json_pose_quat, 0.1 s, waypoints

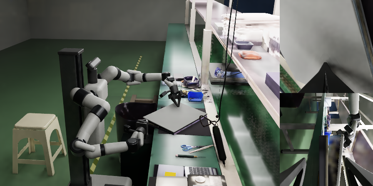R 369 -76 14, 19 98 0, -1 0 100, 59. L 561 173 50, 28 -51 -82, -39 72 -58, 0. Base. Camera 546 -1741 832, -12 93 -34, 99 13 0
{"right": {"position": [0.369, -0.076, 0.014], "rotation": [0.069, 0.064, 0.705, 0.703], "gripper": 0.059}, "left": {"position": [0.561, 0.173, 0.050], "rotation": [0.076, -0.237, 0.923, -0.293], "gripper": 0.000}, "base": [0.000, 0.000, 0.000]}

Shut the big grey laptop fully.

{"right": {"position": [0.367, -0.066, 0.009], "rotation": [0.068, 0.064, 0.705, 0.703], "gripper": 0.060}, "left": {"position": [0.561, 0.173, 0.040], "rotation": [0.077, -0.238, 0.923, -0.294]}, "base": [-0.001, 0.000, 0.000]}
